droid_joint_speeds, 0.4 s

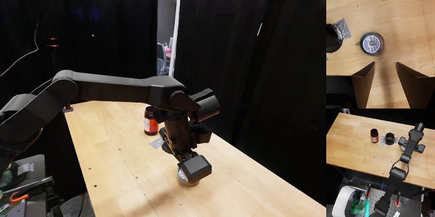R joints -9 128 118 -64 0 0, 492 -81 115, 28 -5 -96, -15 -99 0, 39. Camera 247 -324 474, 48 74 -47, 86 -51 6

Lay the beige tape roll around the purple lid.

[0.01, -0.20, -0.20, -0.01, 0.01, 0.01, 0.55]
